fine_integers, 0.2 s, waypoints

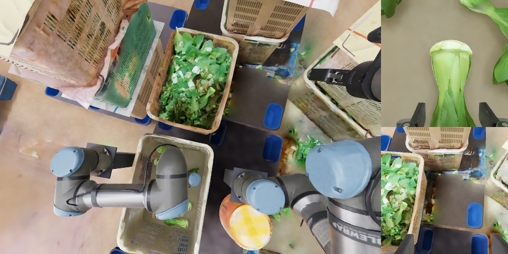R 369 -446 1077, 48 1 -88, -1 -100 -2, 88. L -64 -27 211, -11 33 -94, 92 39 3, 64. Camera 99 -133 1533, 17 8 -98, 16 -99 -6
36936,-44639,107657,-30294,149,-7662,8753,-6408,-2731,21073,-15627,-23779,-3132,6388

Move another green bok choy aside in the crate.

36938,-44639,107657,-30294,148,-7662,8760,-6076,-3387,22755,-15613,-23803,-3122,6424
